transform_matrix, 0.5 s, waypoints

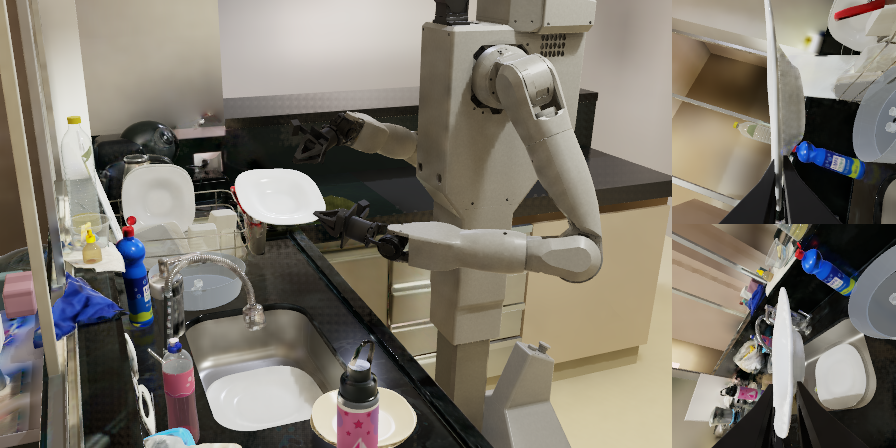R 461 -166 518, 82 52 -25, 6 -50 -86, 18. L 463 36 419, 74 -64 22, 2 -30 -95, 5. Base. Camera 949 1694 1025, -29 -89 -34, -95 31 0
right matrix: 0.574 0.060 0.817 0.461 -0.689 -0.503 0.521 -0.166 0.443 -0.862 -0.247 0.518; gripper: 0.018
left matrix: -0.676 0.018 0.737 0.463 -0.706 -0.302 -0.641 0.036 0.211 -0.953 0.217 0.419; gripper: 0.005
base: 0.000 0.000 0.000

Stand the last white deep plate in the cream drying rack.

right matrix: 0.574 0.059 0.817 0.461 -0.690 -0.503 0.521 -0.166 0.442 -0.862 -0.248 0.518; gripper: 0.020
left matrix: -0.680 0.024 0.733 0.462 -0.701 -0.315 -0.640 0.034 0.215 -0.949 0.231 0.424; gripper: 0.000
